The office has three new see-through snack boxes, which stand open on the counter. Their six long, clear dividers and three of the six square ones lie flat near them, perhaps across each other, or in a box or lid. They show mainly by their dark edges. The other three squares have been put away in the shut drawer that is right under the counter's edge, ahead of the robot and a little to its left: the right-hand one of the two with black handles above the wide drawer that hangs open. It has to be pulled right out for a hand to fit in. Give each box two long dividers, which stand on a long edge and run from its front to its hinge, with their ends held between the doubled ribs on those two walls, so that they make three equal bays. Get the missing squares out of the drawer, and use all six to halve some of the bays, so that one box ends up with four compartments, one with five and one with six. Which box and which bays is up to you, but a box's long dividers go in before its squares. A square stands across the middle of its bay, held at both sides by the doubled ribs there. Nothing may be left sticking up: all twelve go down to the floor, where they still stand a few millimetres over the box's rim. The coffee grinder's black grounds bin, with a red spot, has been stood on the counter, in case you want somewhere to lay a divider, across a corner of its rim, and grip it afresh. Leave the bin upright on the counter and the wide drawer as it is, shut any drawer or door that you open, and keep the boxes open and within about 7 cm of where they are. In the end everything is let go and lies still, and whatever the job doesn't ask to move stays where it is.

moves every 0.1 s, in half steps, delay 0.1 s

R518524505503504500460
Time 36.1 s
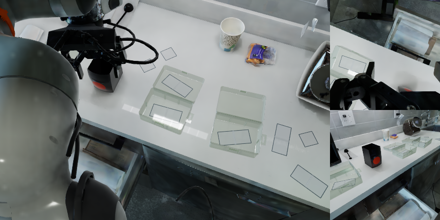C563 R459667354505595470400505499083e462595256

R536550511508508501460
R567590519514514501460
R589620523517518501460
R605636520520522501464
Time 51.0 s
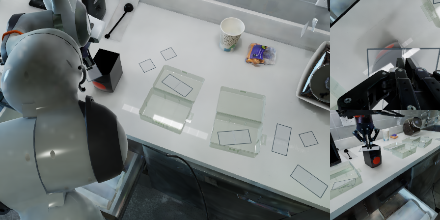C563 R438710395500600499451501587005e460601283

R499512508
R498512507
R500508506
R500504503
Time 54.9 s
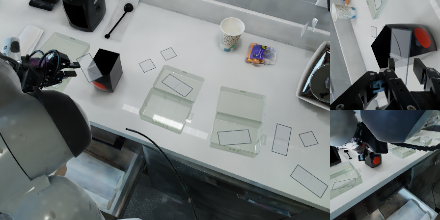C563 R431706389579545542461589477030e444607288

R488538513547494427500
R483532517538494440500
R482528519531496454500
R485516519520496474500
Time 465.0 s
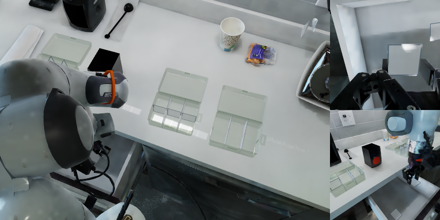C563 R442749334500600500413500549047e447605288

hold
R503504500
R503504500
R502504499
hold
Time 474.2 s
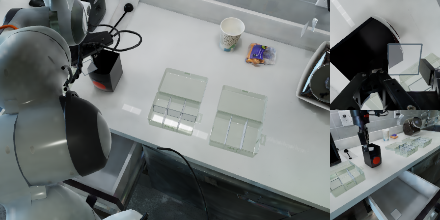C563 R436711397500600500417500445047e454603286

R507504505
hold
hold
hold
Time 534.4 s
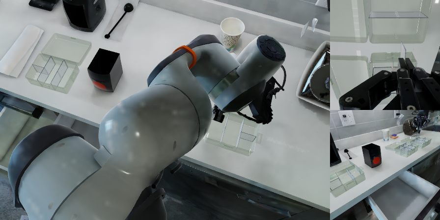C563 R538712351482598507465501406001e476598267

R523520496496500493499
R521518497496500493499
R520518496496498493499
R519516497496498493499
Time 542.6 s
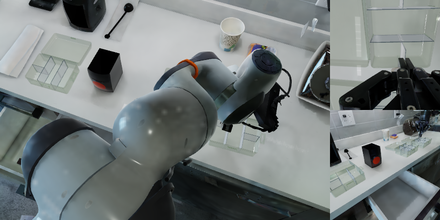C563 R547721348492600506468503405001e479599270

R495510507
R497506505
hold
hold
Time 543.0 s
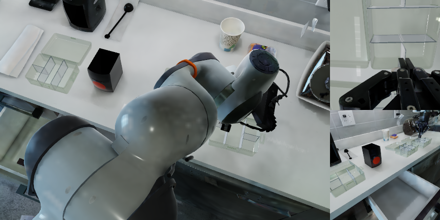C563 R546723349492600506468503405001e480599270

R501496502
R501496502
R501496502
R501496502
R501496502
R501496502
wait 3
R499502498500498500499
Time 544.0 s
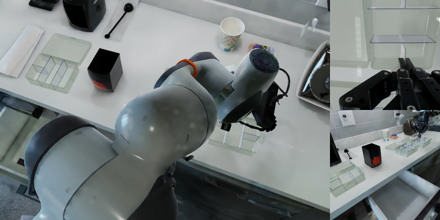C563 R547722349493600506468503405001e480599271

R499504496
R499508496500496497499
R499512496
R499516496
R499520496500498497499
R497526497499498496499
R497532497499498493499
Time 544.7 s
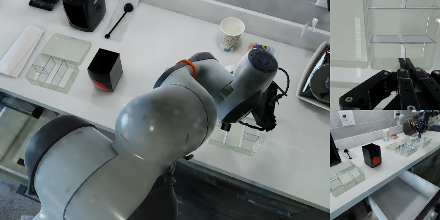C563 R547723349494600505469503405001e480599271

R497534497499498493499
R496536495499500493499
R496534495
R496534495
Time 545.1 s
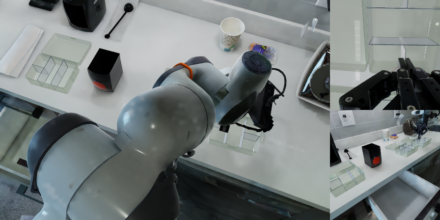C563 R547727349496600504469503405001e480600272

R496530495499500496499
R496526495
R496522495
R496520495
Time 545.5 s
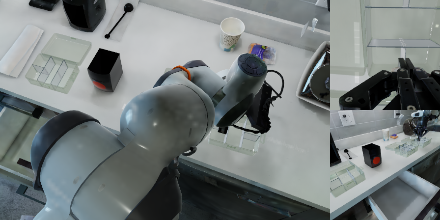C563 R546730349498600504470503405001e481600273

R496516495
R498514494
R499512496
R499510496
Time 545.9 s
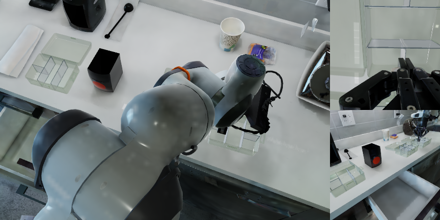C563 R546730349498600504470503405001e481600274

R498510494
R498510494
R496510495
R497506497
hold
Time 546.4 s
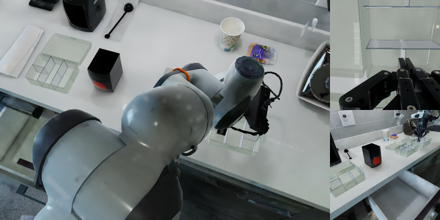C563 R546732349498600504469503405001e481600274

hold
hold
hold
R500500500499500498521
R500500500499500498521
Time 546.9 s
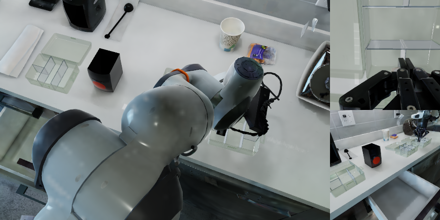C563 R546732349499600504469503405003e481600274

R500500500500500500519
R500498500502500499510
hold
hold
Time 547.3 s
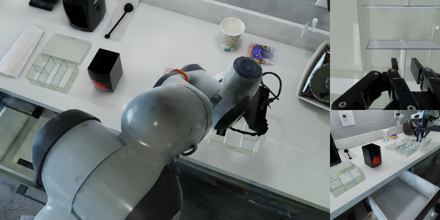C563 R546732349499600504470503405022e481600274

hold
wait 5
R499470498
R497444497
R458434489502518499478
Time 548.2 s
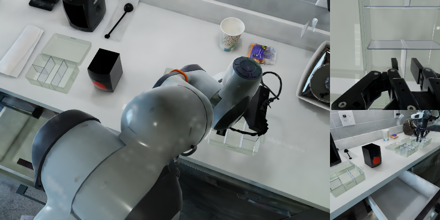C563 R547730349500600505470505405022e479599272

R418432476503534497478
R368452467505552496482
R333470458506562495490
R319484451508568491500
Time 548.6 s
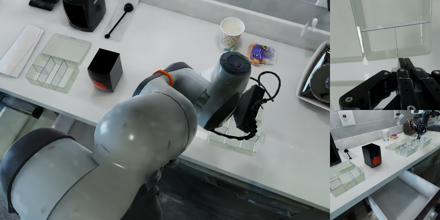C563 R533723348503600507449507414001e471597263

R319490448508572488500
R323492447508574485500
R329490448508574482500
R336488450507574481500
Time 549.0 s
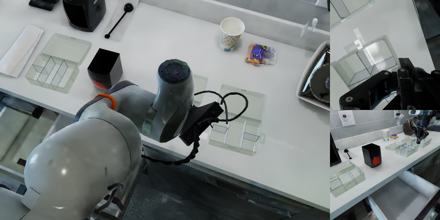C563 R501723342512599506420513442001e454597246

R339488453507576481500
R337492454505576482500
R337494454504576483500
R336502455502576485500
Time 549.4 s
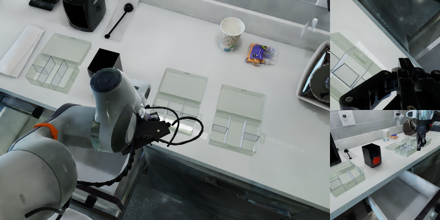C563 R479724337522597503407522472001e442600236

R336510458501576486500
R334522462497576487500
R329528466495574488500
R328540462491566489500
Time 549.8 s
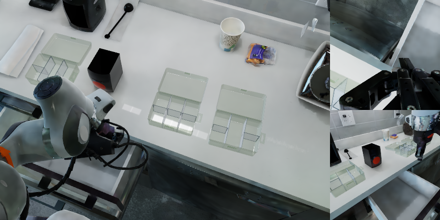C563 R457728330532595495406532509001e433604230

R329552453488558492500
R347572435482542492500
R359586418478528490500
R375584402475516493500
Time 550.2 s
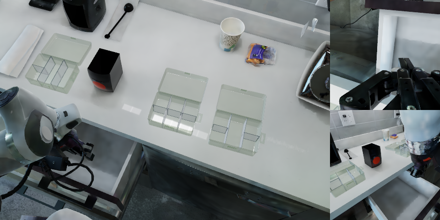C563 R439738321540591485414542529001e429605235

R382576393475510496500
R396550394480506502500
R406528396486506505500
R424532423488504508500
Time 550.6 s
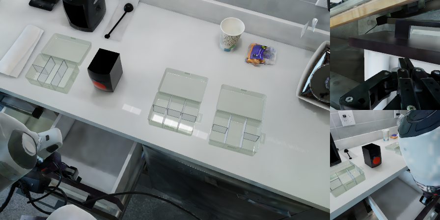C563 R428749306544587478418549529001e428604241

R441546442491502508500
R456552464491502508500e473508539
R461552483492504509500e465512542
R461532495494504511500
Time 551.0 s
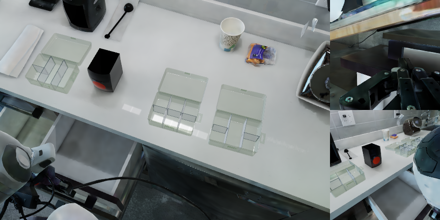C563 R426756298545586476419551529001e426605243

R462516502494502511500
R459502504496500511500
R456498504496498511500
R454498505496498511500
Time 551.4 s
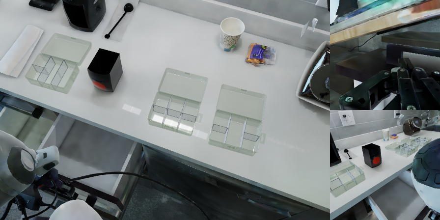C563 R426759298545586475419551530001e423606245

R456498504496498511500
R461496505495496510500
R473496502495498507500
R484496500495500504500
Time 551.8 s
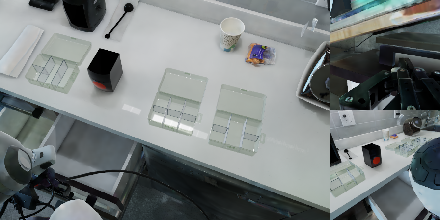C563 R421759299542588476417548529001e423606245

R493498495
R499498493
R501498492
R501498492
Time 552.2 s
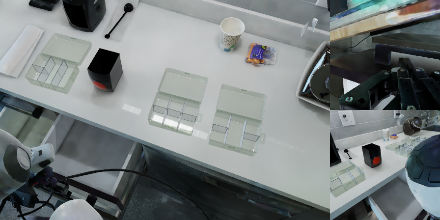C563 R420759299541588475417547529001e423606246

R500498494
hold
hold
hold
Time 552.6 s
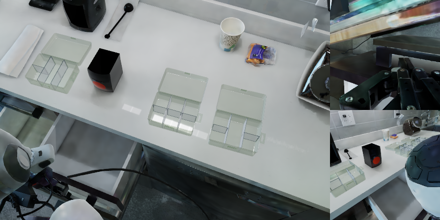C563 R420758298541587474417547528001e424606246

R506500513504500499500
R510500523506500498500
R515500535509500498500
R518500545512498495500
R521502551513498494500
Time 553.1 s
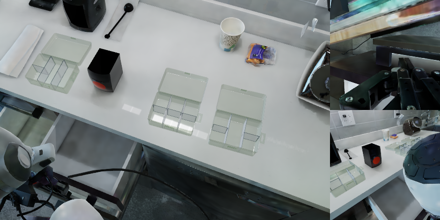C563 R421758300540588473417547530001e423606247

R525502555515496492500
R532506570525494489500
R537508582532492485500
R543510598539492481500
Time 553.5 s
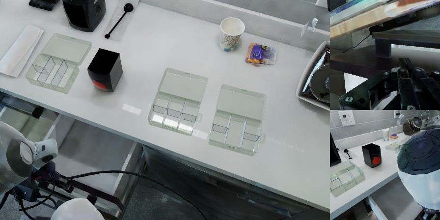C563 R422758305541588476418547533001e421608246

R551510615550494478500e416568441
R557510626554494474500e408582437
R559508631557494474500
R561506633557496474500
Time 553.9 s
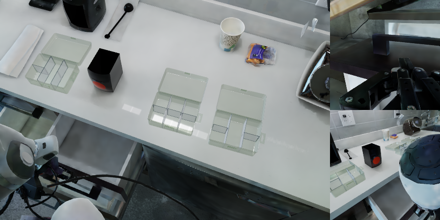C563 R426760316547588492421546540001e414613242

R559504631555496475500
R557504631551496476500
R554502628551496476500
R551502628550498478500e409622476
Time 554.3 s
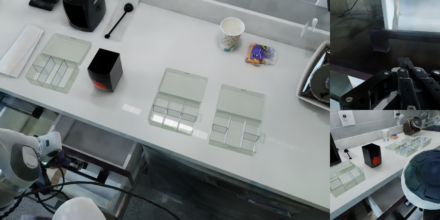C563 R433762329554584509424544548001e404623239

R548500628550498478500
R546500622547496480500
R543498619544494480500
R537496606535494485500
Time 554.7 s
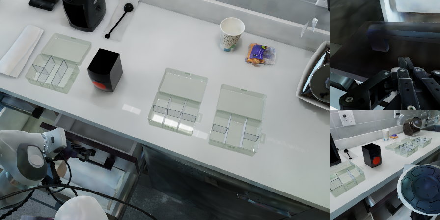C563 R438763342560577521428541556001e395635239

R531494596525496489500
R524492585520496493500
R518492578516496497500
R512492569513494497500
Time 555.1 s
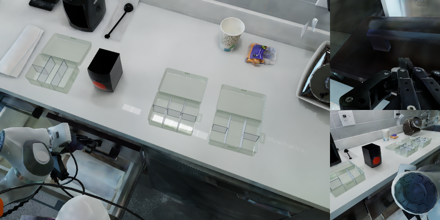C563 R442764350563573525430540559001e390642242

R510492560511494498500
R508492554510492496500
R506492553510490496500
R504492547510490496500
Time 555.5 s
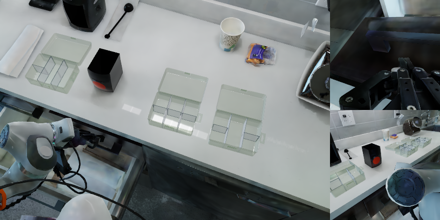C563 R444764354563573525431539560001e389643246

R503490543510490496500
R502490538510490496500
R500488537510490496500
R499488535509490498500
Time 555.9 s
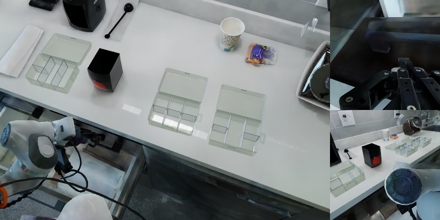C563 R444765354563573525431539560001e389644247

R499488535509490498500
R499488533507492496500
R501490526506494498500
R502492517503496497500
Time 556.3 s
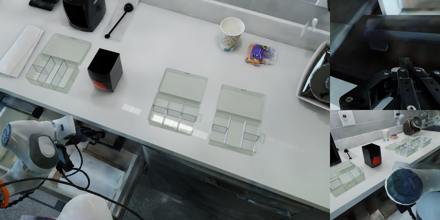C563 R444764358563572530429538559001e388645247

R499494508
R500494506
R500494506
R500494506
R500494506
R500494506
R500494506
R500494506
R500494506
R500494506
R500494506
R491480484
R484464464
R476448439
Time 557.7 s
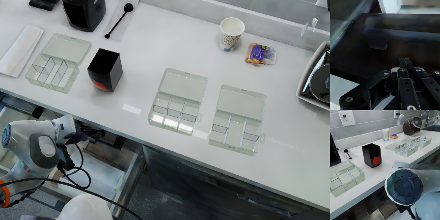C563 R443763359563571531428538558001e389645244

R472438413
R477418398486500512540
R480400392476500524540
R491386402460498543537
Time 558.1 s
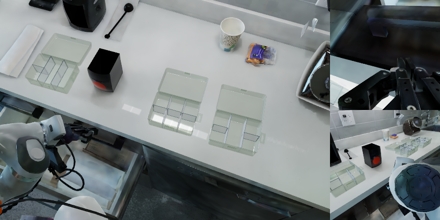C563 R438748356561570537425535556012e395639233

R499388405444496554528
R496406392435492562520e685312481
R483434377432488562511e680346475
R480472390441488551500
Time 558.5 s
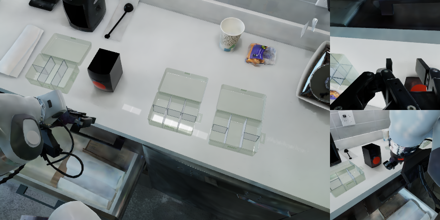C563 R438722354541587527416525548041e411621226

R485494410451492538500
R491520426462496523500
R491534436469498514500
R490540443475500508500
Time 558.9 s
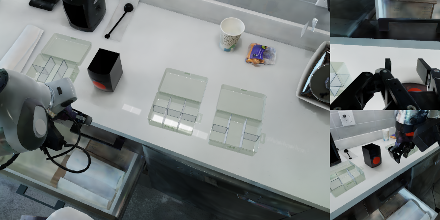C563 R438716350528594518411518541040e423612224

R490542443477500507500
R490542443477502507500
R491542444477502507500
R493536453481502506500
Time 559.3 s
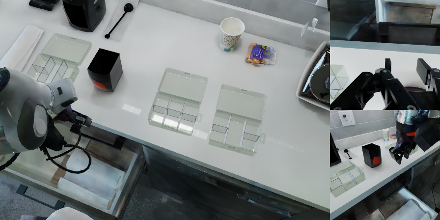C563 R437718346527595514410519540040e424611225

R498526467487502503500
R501516480494502502500
R503508492
hold
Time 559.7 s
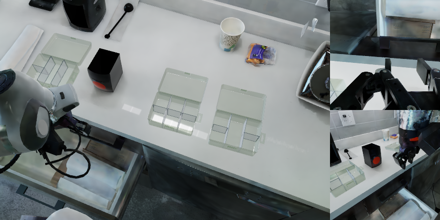C563 R436722342524597508410519539040e426609226

R503498503
R503496503
R501496504
R501496504
R503496503
R503496503
R503496503
R503496503
hold
